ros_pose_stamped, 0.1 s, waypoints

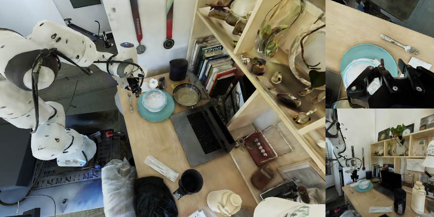R 348 290 122, -5 -15 -99, -46 88 -11, 42. Camera 415 -328 954, 9 50 -86, 98 -18 0
pose: {position: {x: 0.3476, y: 0.2897, z: 0.1224}, orientation: {x: 0.234, y: -0.969, z: 0.069, w: 0.042}}
gripper: {position: 0.0424}

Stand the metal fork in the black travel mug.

pose: {position: {x: 0.3444, y: 0.3132, z: 0.1146}, orientation: {x: 0.327, y: -0.941, z: 0.068, w: 0.057}}
gripper: {position: 0.0421}
